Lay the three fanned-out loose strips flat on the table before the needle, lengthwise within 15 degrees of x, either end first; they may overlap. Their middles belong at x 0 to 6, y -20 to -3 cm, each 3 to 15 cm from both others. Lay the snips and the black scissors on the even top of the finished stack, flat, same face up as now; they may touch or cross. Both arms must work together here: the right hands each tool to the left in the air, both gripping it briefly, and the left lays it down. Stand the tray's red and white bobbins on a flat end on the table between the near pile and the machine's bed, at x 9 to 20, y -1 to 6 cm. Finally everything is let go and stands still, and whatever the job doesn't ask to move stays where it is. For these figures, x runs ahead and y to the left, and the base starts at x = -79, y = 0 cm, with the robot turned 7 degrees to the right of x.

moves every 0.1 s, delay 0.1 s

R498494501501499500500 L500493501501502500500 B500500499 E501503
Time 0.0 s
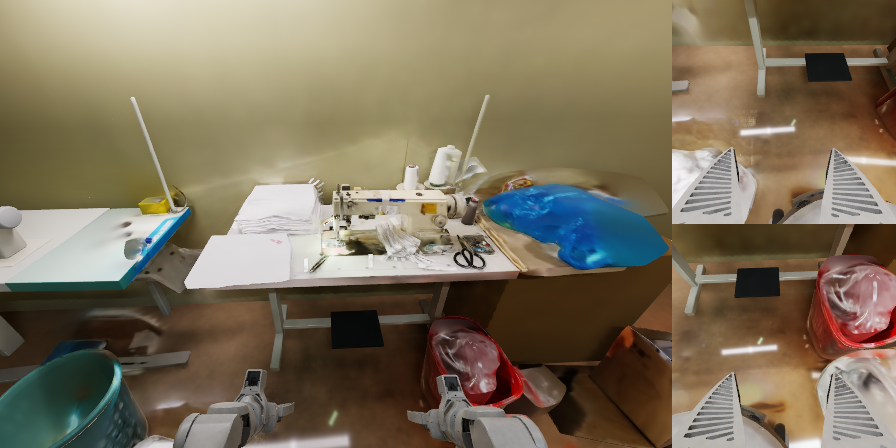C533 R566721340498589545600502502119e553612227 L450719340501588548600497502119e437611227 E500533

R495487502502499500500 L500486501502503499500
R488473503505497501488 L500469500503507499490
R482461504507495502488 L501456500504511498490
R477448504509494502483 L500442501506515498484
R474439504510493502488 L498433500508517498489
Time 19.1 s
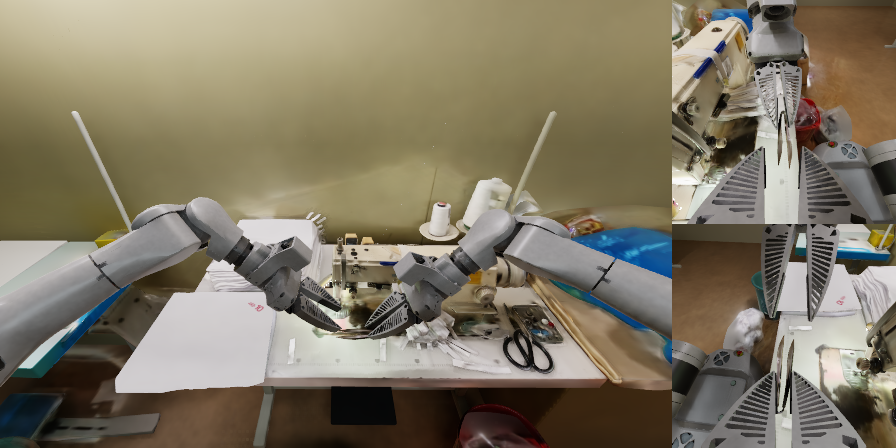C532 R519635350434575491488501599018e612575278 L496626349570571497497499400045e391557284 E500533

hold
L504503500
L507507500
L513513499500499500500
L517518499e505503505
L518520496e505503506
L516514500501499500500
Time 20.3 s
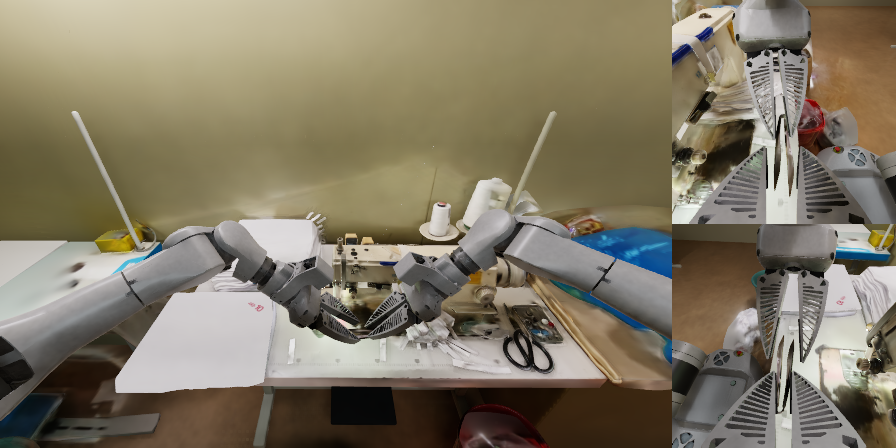C532 R519635350434575491488501599018e612575278 L506636348570571499499500400036e395561286 E500533

L500500501500500500483
L500500501500500500483
L500500500500500500485
L500500500500500500491
L500500500500500500491
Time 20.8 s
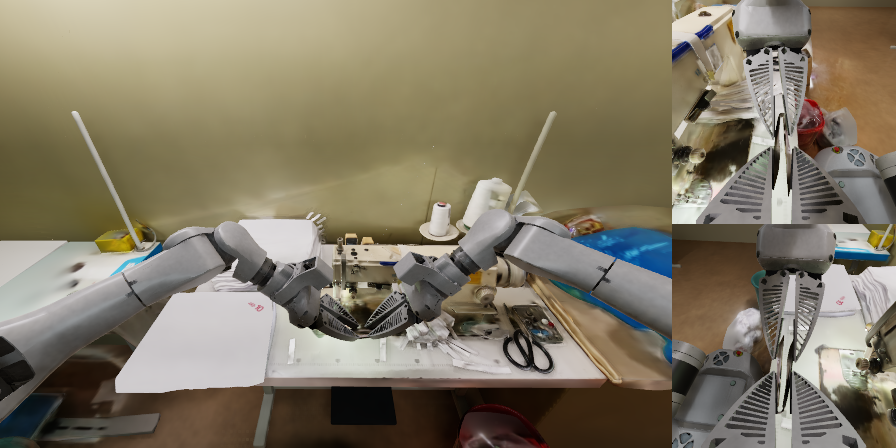C532 R519635350434575491488501599018e612575278 L506636348570571499499499400023e395562286 E500533

L500500500500500500491
hold
hold
hold
R500500500499500500519
R500500500499500500519
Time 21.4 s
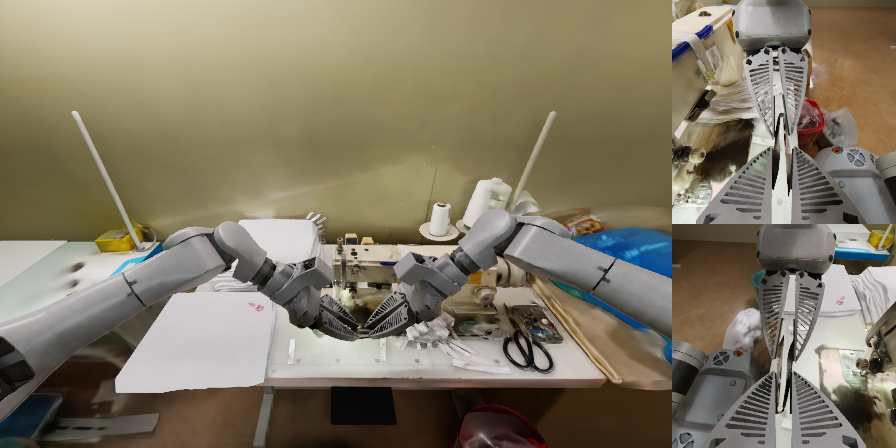C532 R519635350434574491488501599022e612575278 L506636348570571499499499400023e395562286 E500533

R500500500500500500514
hold
hold
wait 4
R505495501
R509490502
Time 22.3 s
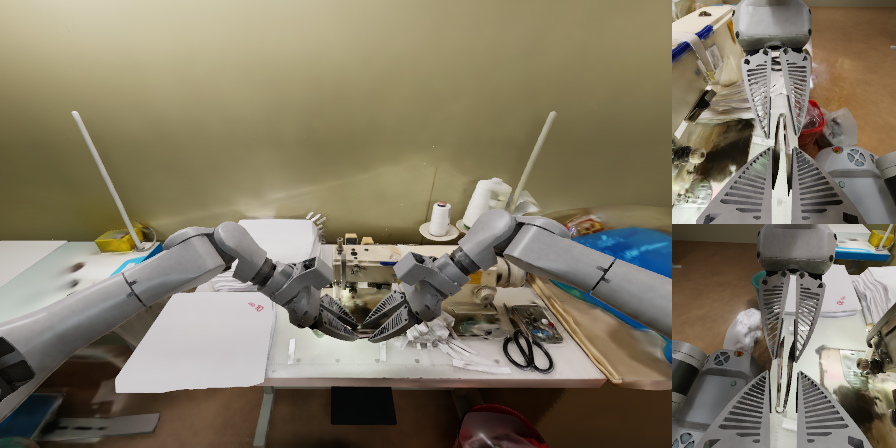C532 R520634350434574491488502599035e614573277 L506636348570571499499499400023e395561286 E500533

R521481503500501500500 L493499501
R530475503500503500500e523474492 L486498501
R542488501501514500500e537468468 L468498504500498501490
R553500504502525499500 L454497506500496501490
R555516493499527498500 L440496514500488500490
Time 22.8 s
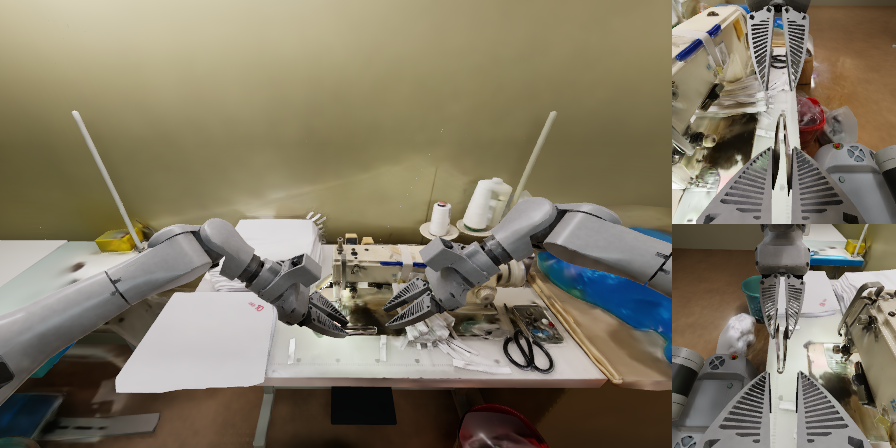C532 R534625353431572506507499600035e623564268 L495634350570571501502500400023e390557280 E500533

R552522489498525498500 L432496520499480500490e473470462
R542519490498519498500e512481455 L430499522498475501490e477469461
R533526482496516499500e504496459 L430498526499473501490
R524528479494514499500e500506465 L435505530498474501490
R522528480494512499500e497515468 L440509534497476501490
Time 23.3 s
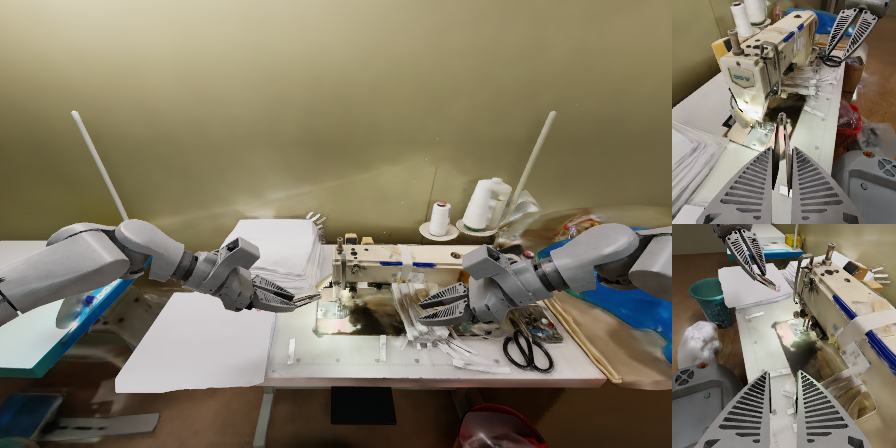C532 R551626355437572528536496593035e631555249 L463629364564570531543501410023e381547266 E500533

R516526479494509500500e495521473 L447507546498477500490e501516496
R509523481495506501500 L453506554500478500490e506528505
R505510491498504501505 L460511555499478498490
R506507495498503500505 L461507559500479498490
R509506497499505499500e491524488 L461504563501479499490
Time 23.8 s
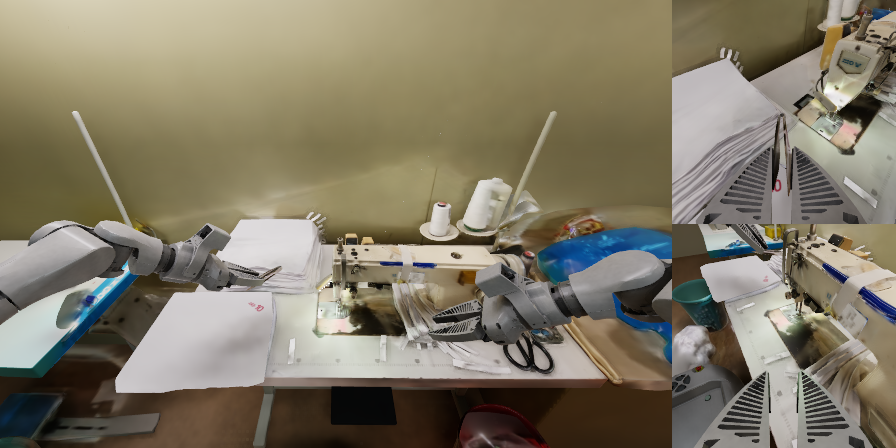C532 R557632349439573531546501589039e629563238 L440632391548570554575500434023e383553269 E500533

R512504499500506499500e488529484 L462502564501479499490
R517504498500513502500 L464502562501480498490
R528508497500518501500 L466502560501481498490
R542520490498525501500 L473508550500486499490
R551521490498531501500 L481511542500491499490
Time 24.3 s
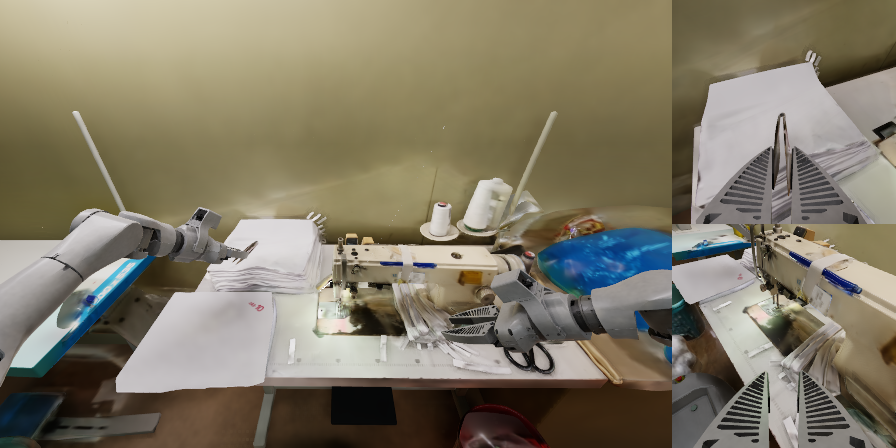C532 R571634350451573548569498573039e622574226 L422637419528569567593499462023e393559284 E500533

R554522488498533502500 L486513536501495499490e523500530
R555520489499534502500 L489515531e523497530
R556519491500534502506 L496513521
R556517492500534502506 L498505515
R552514494500532502505e449535494 L499501508
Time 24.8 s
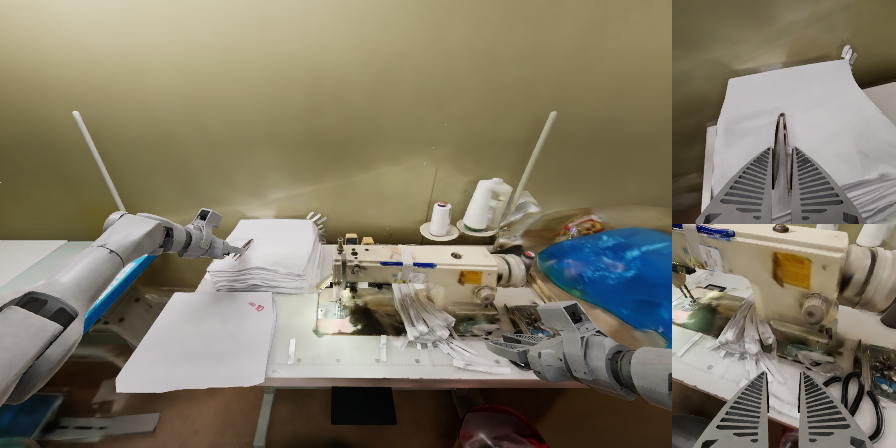C532 R600644345486573567598500520044e604589210 L417644432525569568594499467023e402558296 E500533

R547511496501529502500 L500499503
R536509498501524502500
R527508498501519501500
R516505500501512501500e485508506
R510503500500507501500e497502502
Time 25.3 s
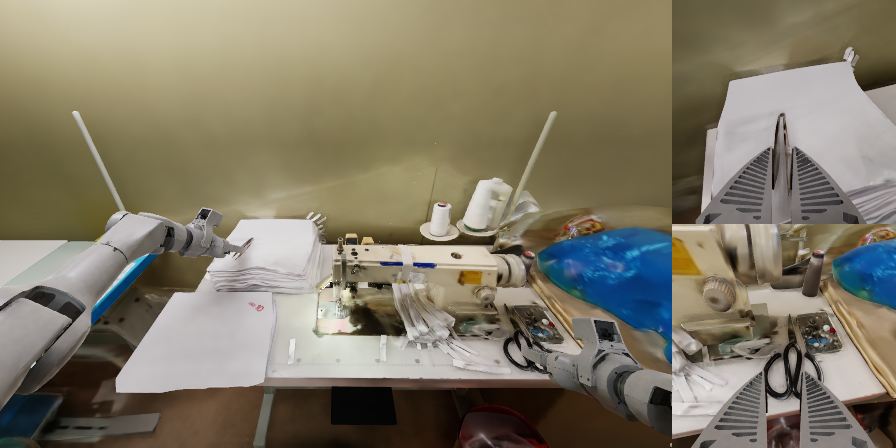C532 R618648343512572569598501481046e586600211 L417643433525568569594499467023e403558297 E500533

R505502500500503500500
hold
hold
hold
hold
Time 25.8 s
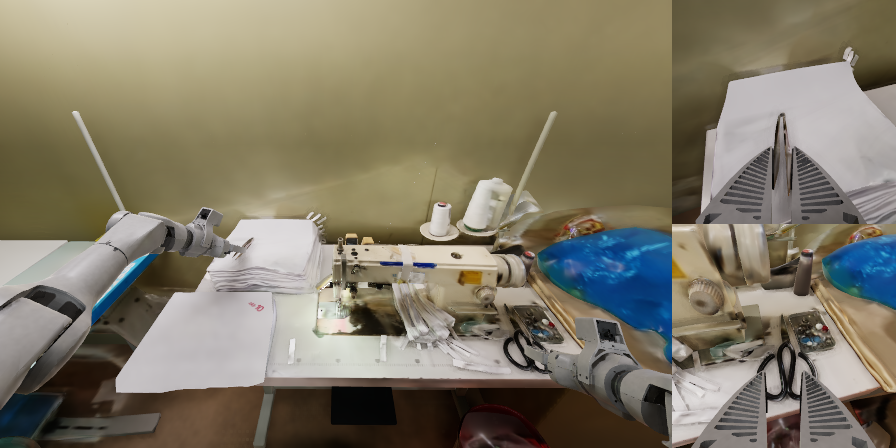C532 R619649343514571569598501478046e586601212 L417643433525568569594499466023e403558297 E500533

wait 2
R502503504 L500503500
R503506508 L500505500
R506509518 L501506500
R507512525e514500518 L501506500
R507511525e515499517 L501506500
R508510521 L501505500
